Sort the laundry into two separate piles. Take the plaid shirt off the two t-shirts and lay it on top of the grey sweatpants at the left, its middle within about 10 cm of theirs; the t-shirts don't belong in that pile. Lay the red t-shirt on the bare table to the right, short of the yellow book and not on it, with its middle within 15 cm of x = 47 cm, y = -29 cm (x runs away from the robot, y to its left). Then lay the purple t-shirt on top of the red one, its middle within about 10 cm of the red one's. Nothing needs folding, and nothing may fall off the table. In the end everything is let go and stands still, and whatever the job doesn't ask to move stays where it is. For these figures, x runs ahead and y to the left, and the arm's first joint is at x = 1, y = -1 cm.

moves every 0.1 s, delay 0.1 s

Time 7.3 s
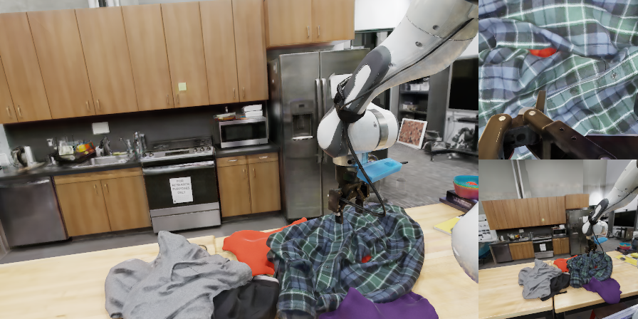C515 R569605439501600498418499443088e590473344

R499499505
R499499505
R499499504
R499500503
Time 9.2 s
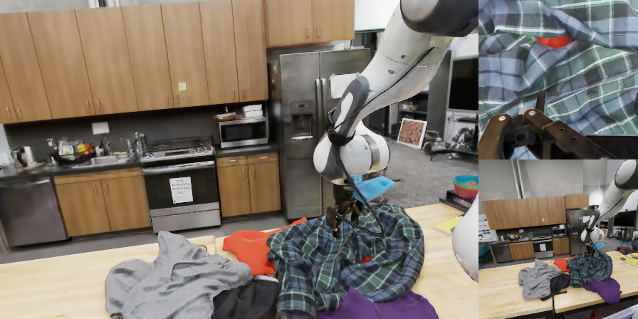C515 R569620446502600500419501441088e585478360

R498533503
R498533502
R497532501
R497527501
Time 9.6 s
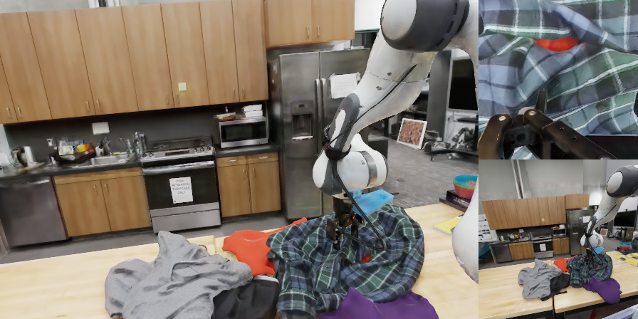C515 R569632447502600500419502441088e582483369

R496523501
R496514501500502502460
R496507501500502503460
R497502500500502503460
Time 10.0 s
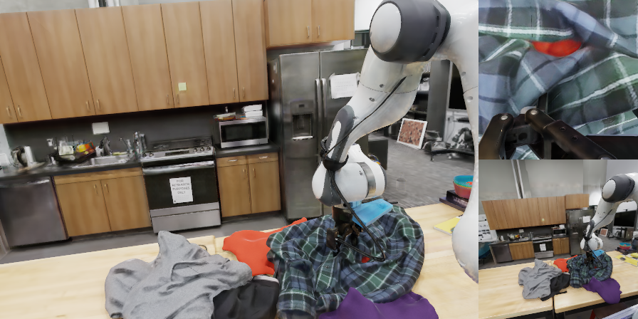C515 R569638448502600500419502441080e580486374

R497500500500501503460
R497500498499501502460
R497500497499501502460
R499500497499501502460
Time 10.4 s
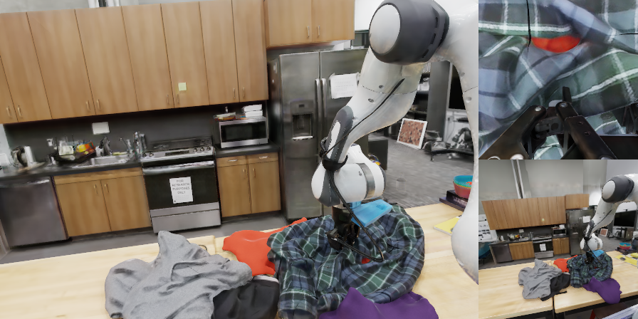C515 R568638448501600500419501441042e581487374

R500500497499501501460
R500500497499501500460
R500500497499500500460
R500500497
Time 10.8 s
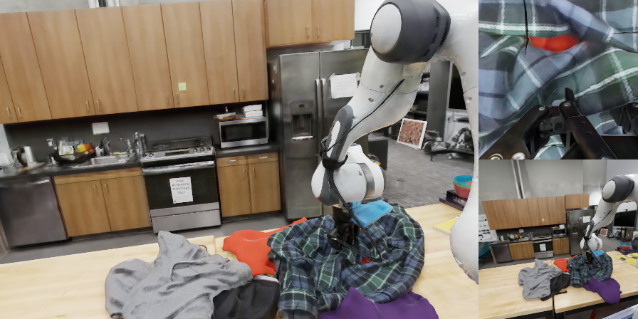C515 R568639448500600500419500442039e581486374

R500500497
R500500497
R500500497
R499485496
R499470496
R497448496
R496430496
R495419496502500499464
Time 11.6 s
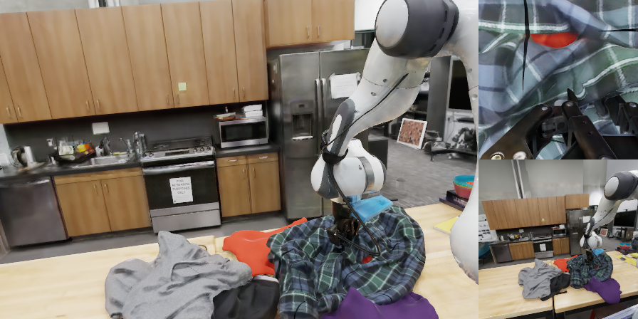C515 R568633447499600498419498442035e582484370

R494413495503501499464
R492413492503501499465
R491414490503502499490
R489416489503502499490
